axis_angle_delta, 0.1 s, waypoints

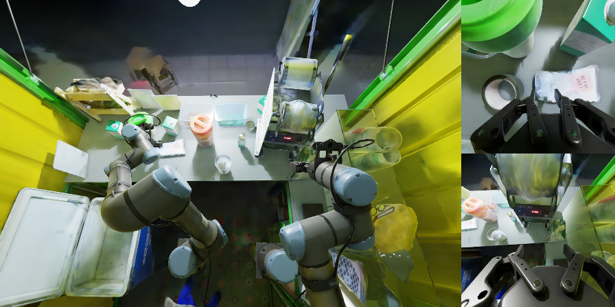R 371 -265 437, 49 -1 -87, 0 -100 1, 88. L 576 485 67, 20 3 -98, 15 -99 0, 45. Camera 118 4 1117, 38 2 -92, 5 -100 -1

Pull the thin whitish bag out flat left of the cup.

left position: 0.4 -1.0 -0.3; rotation: 0.44 0.65 0.63 0.1; gripper: 4.5
